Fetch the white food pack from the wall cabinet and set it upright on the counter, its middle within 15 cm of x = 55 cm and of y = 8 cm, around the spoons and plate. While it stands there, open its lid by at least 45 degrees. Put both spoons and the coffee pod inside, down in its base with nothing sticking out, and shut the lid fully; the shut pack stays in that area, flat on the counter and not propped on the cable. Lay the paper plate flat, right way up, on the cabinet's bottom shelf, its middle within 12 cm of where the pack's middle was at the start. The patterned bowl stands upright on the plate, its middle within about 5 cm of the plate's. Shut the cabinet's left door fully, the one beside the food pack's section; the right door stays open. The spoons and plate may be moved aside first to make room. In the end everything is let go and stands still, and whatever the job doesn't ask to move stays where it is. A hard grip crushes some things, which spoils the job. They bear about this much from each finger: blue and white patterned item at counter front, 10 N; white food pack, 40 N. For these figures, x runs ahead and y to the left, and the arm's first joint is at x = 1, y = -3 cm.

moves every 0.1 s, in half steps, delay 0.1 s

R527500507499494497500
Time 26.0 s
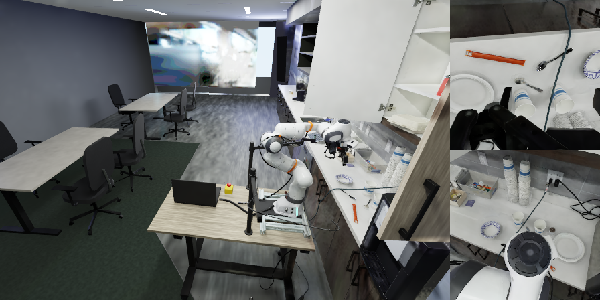C526 R712691581528595514516481597088e574641565

R552500515500490496500
R580498521499484493493
R596498528499480491493
R608496533499478491494
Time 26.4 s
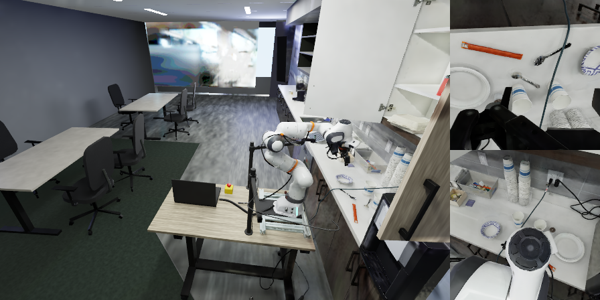C526 R719691583532594515511481598080e578637564

R585496525500482496500
R586494528500482496495
R589490530500480494495
R601488532499478491495
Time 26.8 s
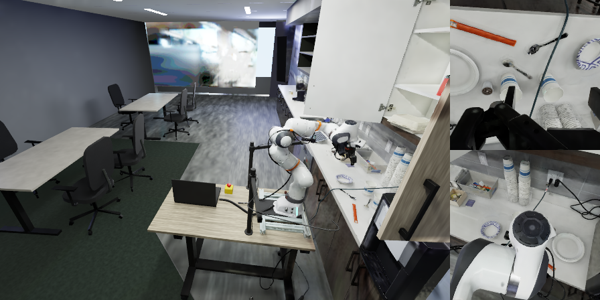C526 R729692585533593516503482598078e588630563

R581490528500482494500
R586492528500482494500
R590492528501480492500
R602490530502478490500
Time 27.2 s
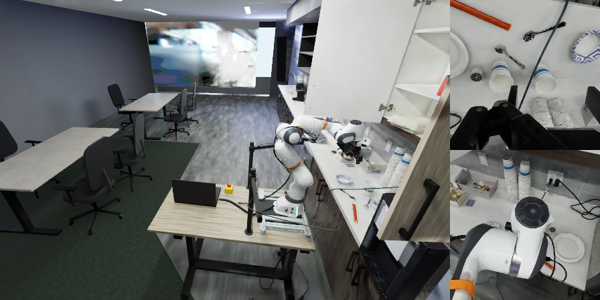C526 R742691589535592518494483598076e600624563

R580492526503482493500
R585500524502480494491
R590504523501478492491
R591504521501478492493
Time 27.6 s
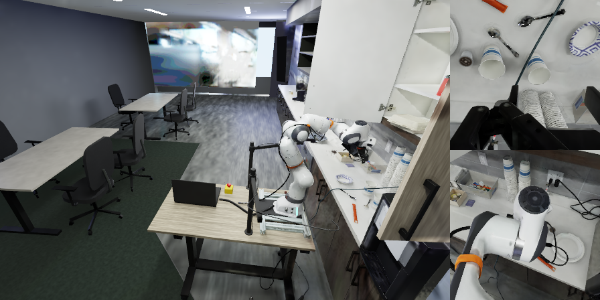C526 R753692592537591520485485598066e611620562

R594518518500476494500
R595532515500474494500
R579528512500478496500
R573542506497478497500
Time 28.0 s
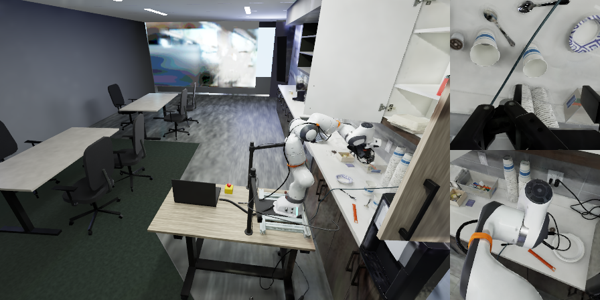C526 R764696593537590523474486596066e623618562

R568552502497478497500
R558544502497480497500
R550556494497480497500
R541564489496480499500
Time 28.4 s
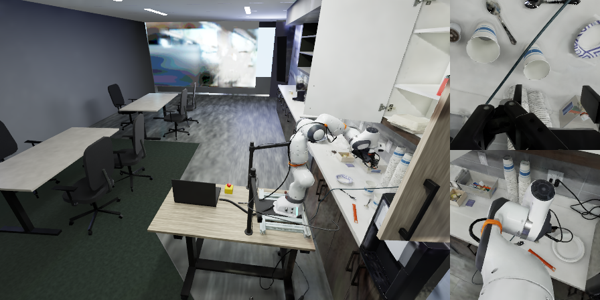C526 R771705592534591524465489593066e634618563

R536568486496482499500
R531574482496482500500
R529578482494482500500
R526582478494482500500
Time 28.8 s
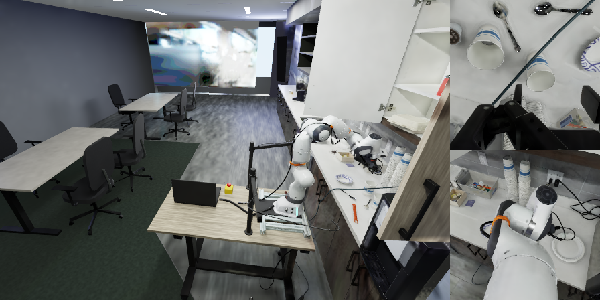C526 R774717589531592523458491590066e642619563

R523560486496486499500
R521562485496486500500
R520564482496484500500
R522574479494482500500
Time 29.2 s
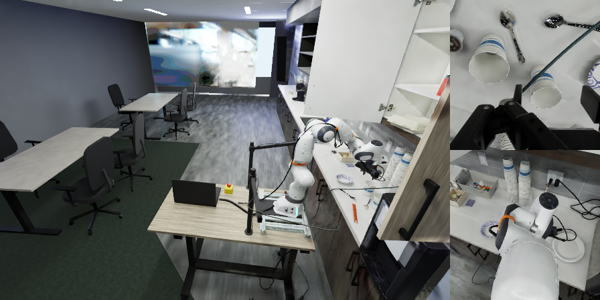C526 R775729586527594522452493587066e650620563

R523556481496486499500
R525562480496486499500
R526566478496486500500
R526576474494484500500
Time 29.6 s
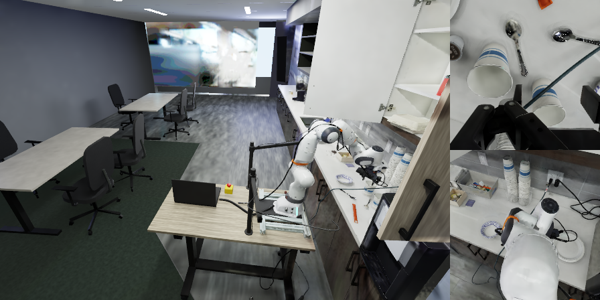C526 R775740584524595521446495584066e657622564

R524560477496488499500
R527564476496488499500
R528568474496486500500
R528572473494484500500
